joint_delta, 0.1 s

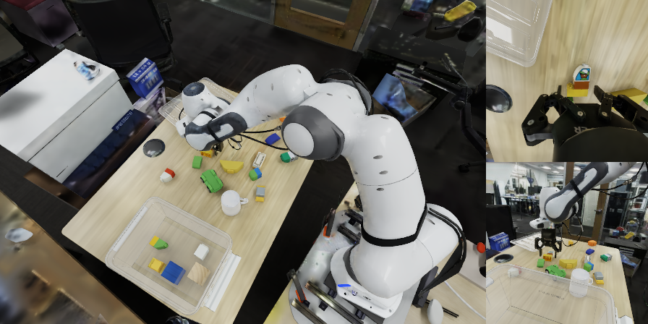R joints -20 47 17 -93 -15 136 -105, 680 -68 23, -1 1 -100, -95 -32 1, 79. Camera 203 311 939, 31 -40 -86, -79 -61 0

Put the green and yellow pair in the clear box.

R503506497503502507500501
